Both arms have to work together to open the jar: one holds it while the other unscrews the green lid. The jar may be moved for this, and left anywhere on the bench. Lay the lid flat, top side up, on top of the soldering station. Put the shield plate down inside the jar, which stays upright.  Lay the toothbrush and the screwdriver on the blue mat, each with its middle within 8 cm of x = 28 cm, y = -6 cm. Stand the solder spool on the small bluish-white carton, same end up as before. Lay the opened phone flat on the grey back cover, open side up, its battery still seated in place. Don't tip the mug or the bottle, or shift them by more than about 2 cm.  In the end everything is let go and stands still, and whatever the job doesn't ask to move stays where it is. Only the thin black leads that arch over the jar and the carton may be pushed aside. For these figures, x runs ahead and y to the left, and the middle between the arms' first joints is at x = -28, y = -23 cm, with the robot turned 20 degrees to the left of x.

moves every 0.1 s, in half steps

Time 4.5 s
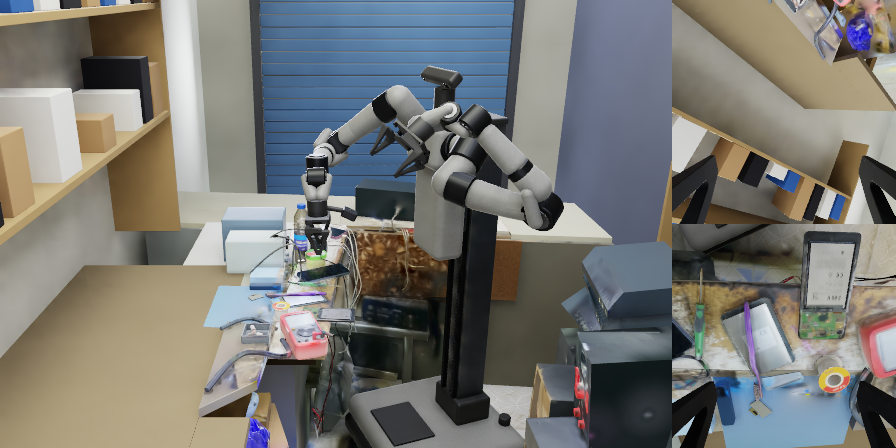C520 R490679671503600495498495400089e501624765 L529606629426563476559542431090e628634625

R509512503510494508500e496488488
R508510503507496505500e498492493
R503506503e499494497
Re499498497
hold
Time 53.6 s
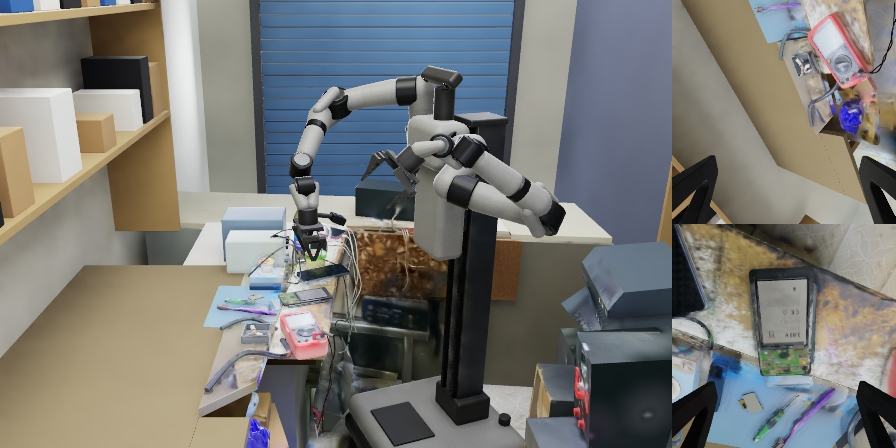C520 R481686682501600499530499405089e503589753 L524625627430571504565565461090e632640630

R489466553503528503500e516470557 L491540497530494498500
R501486568502538501500 L487546495535494498500e500522511
R510496584503540499500 L487552495539494497500e498526510
R500492581502542501500 L487546495537492498500
R500490577501542503500 L488544493535492498500
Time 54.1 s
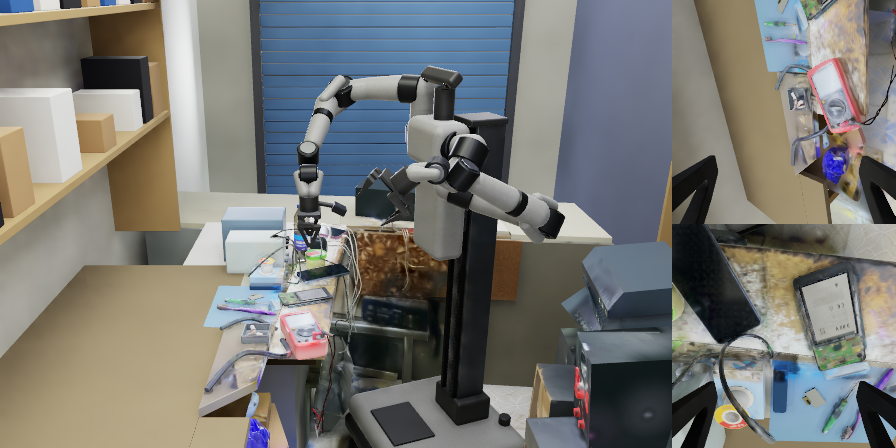C520 R482682698500600500500500400089e508582767 L521636627431569522568572485090e632644632

R502492575499542502500 L488552493537492497500
R504492576500540500500 L488552491540492495500e495524509
R502490575500542500500 L488550493539494497500e491528507
R504490576500542500500 L486546491537492498500
R506492577500542500500 L486542486535490498500
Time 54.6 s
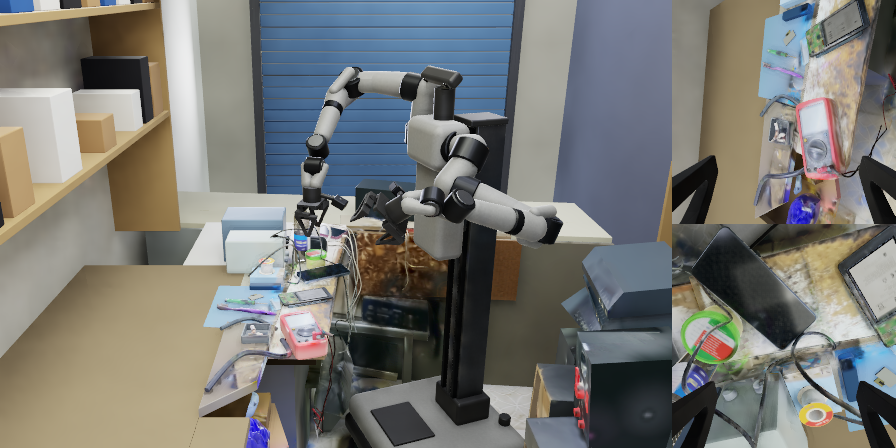C520 R483681716501600500467500406089e517577780 L517649626432561541570570512090e632648633

R504492576502542501500 L486548491537492497500
R504492576501542503500 L486550493537494497500e486524503
R507496575499540502500e547494551 L485550495538494495500e483530507
R508500577500540500500e546500549 L484544490537492497500
R505504551501528498500 L491522488520494499500
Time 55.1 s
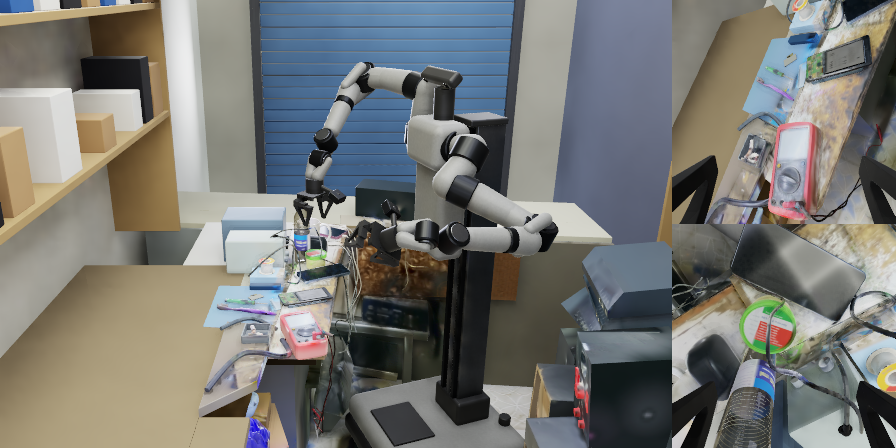C520 R484680734499600500439500421089e526575790 L514662625432549555572559537090e629652634

R505524527501514498500 L493516495515496499500
R506542513501506498500 L493514495515496501500
R507548515501506498500 L491518495517496500500e486522510
R503538514502506501500 L495516496513498498500e487524512
R502528511 L495508496508498501500
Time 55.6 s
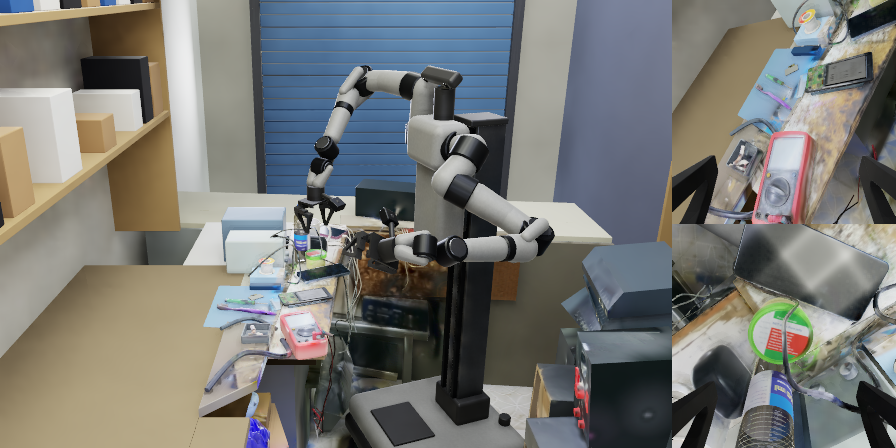C520 R485688736500600499435499424089e525578791 L513665625431542559571554545090e627655635

R503524510 L496510492506496500500
R501518509503504499500 L497508497506498500500
R500514506 L497502497
R501514503 L497498497e492514510
R501516503 Le491516512
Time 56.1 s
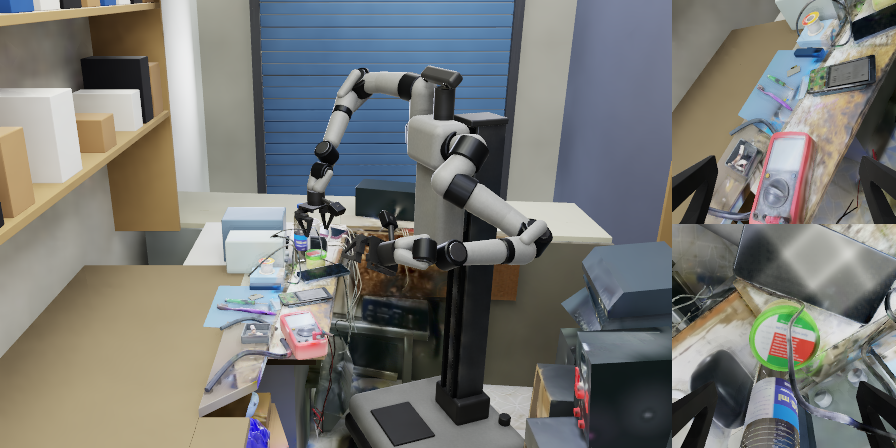C520 R486692737500600500434500425089e523580790 L512666624430540559570553547090e627657636

R501518503
R501516504
R501510503
R499504502
R499502504
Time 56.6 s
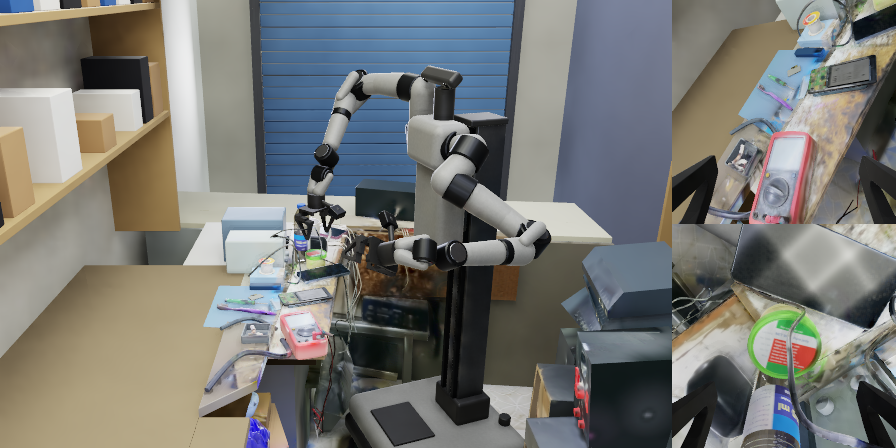C520 R486694737501600499434500425089e522581790 L512666624430540559570553547090e626658636

R499502504
R499502504
R499502504
hold
hold
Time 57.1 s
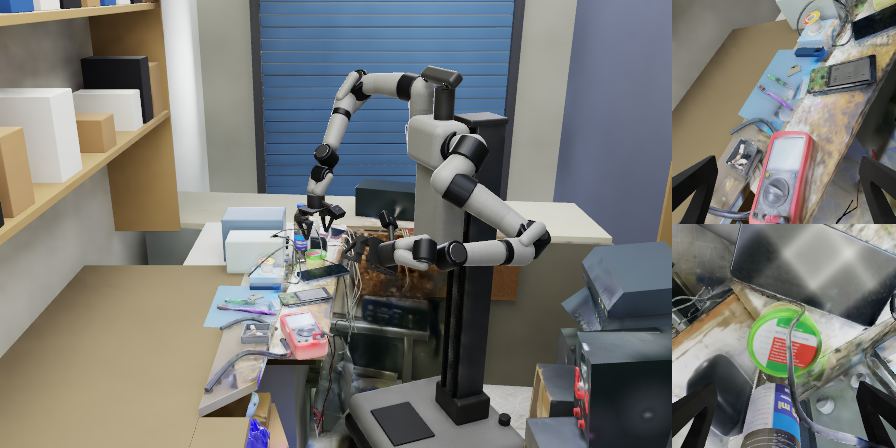C520 R485694737500600500433500425089e521581790 L512666624430540559570553547090e626658636

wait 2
R499530504
R495560507
R499568508
R502560501
R501556498
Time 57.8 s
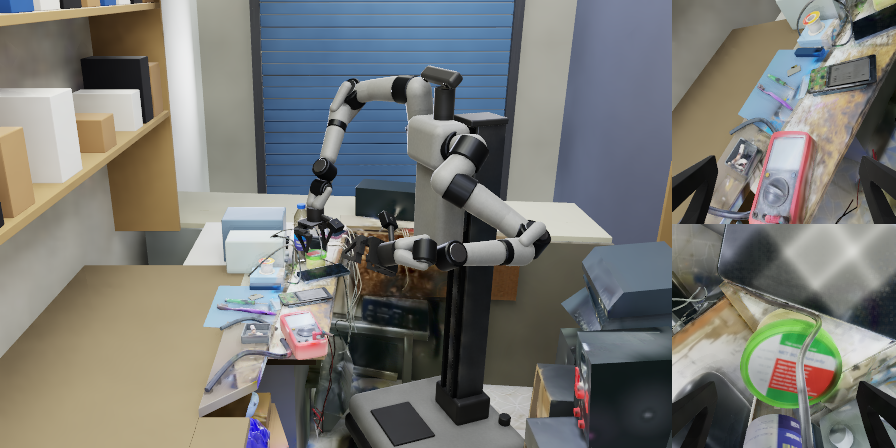C520 R485707740500600501433501426089e516588787 L512666624430540559570553547090e626658636

R501542496
R502526494
R498508495497500501466
R493500495497500501466
R496498499500500500479
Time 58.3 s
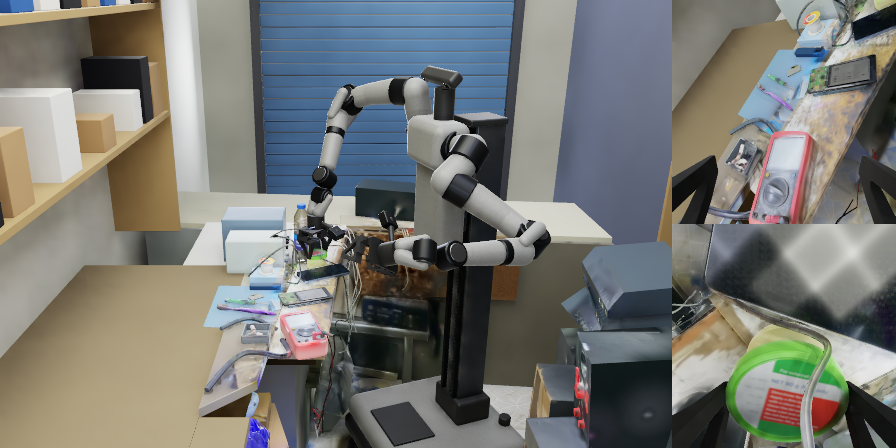C520 R485712739500600500433500426070e514592786 L512666624430540559570553547090e626658636

R496498499500500500486
R499498497500500500486
R499498497500500500486
R499480497
R499460497
R501430498
R499412502
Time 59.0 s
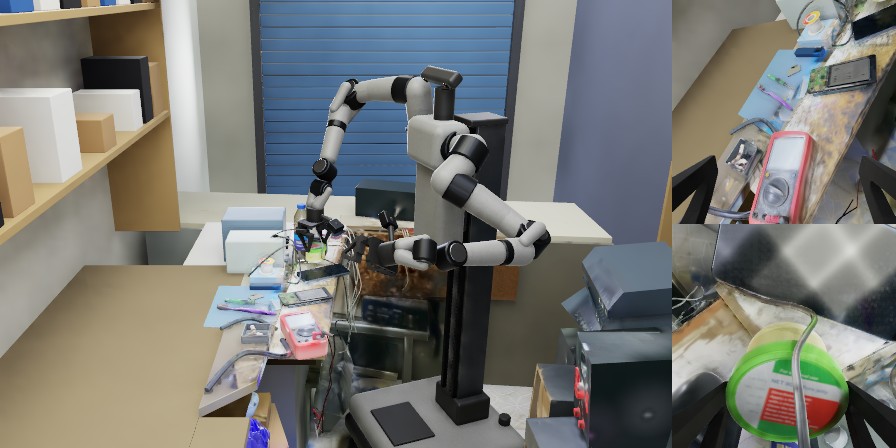C520 R484703739499600501433500425070e516587787 L512666624430540559570553547090e626658636

R502442501
R499478502
R508500501
R511502500
R508502501
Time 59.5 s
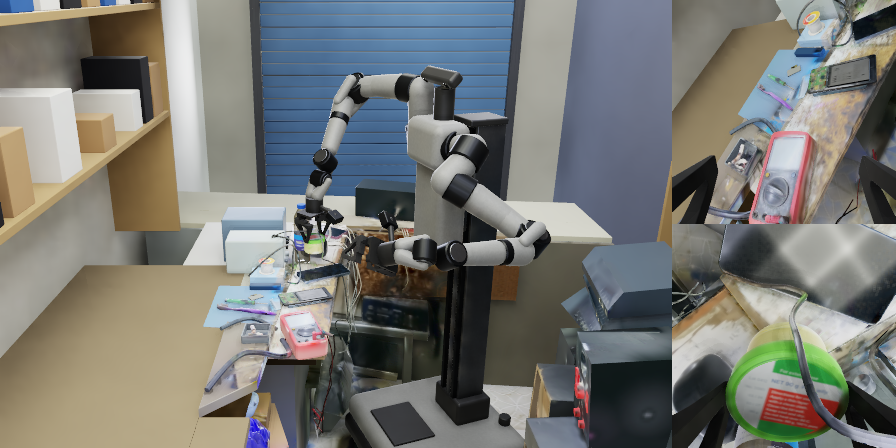C520 R484698738498600500433499426070e520583789 L512666624430540559570553547090e626658636

R508502503
R506500500
R504500499
hold
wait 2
R503476499 L492508529508508495500
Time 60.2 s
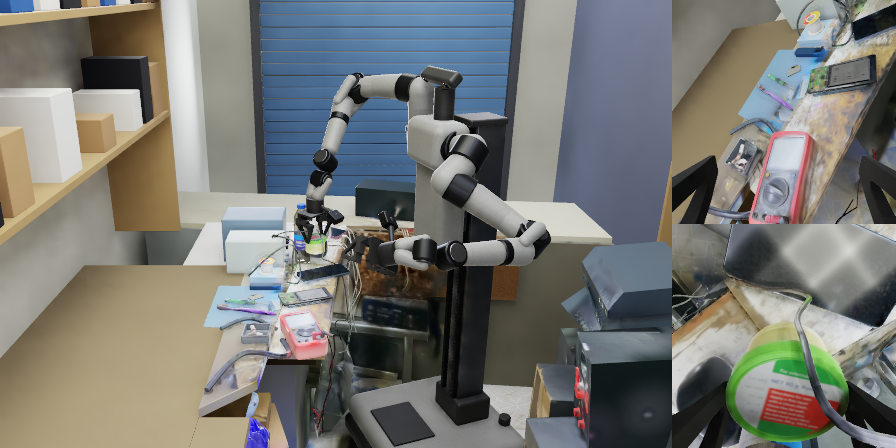C520 R485698739500600500433500426070e520582789 L512667624431540560571552548090e626658636

R503452499 L484514556517516489500
R498450495 L486510557514516490500
R493442495 L485502552513516494500
R500432494 L483506560516518491500
R498436493 L484510556516516491500
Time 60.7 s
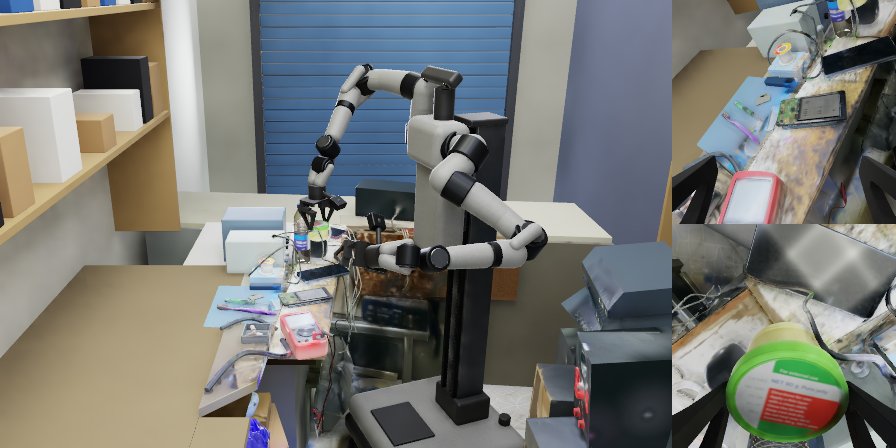C520 R487685738501600501433501426070e527576792 L508671638443536574581538544090e622657632

R496438482 L483504551513516492500
R504434472 L480506561516518491500
R500442470 L483506551514514490500
R498464459 L484502545513512492500
R506482443 L480506555518516492500
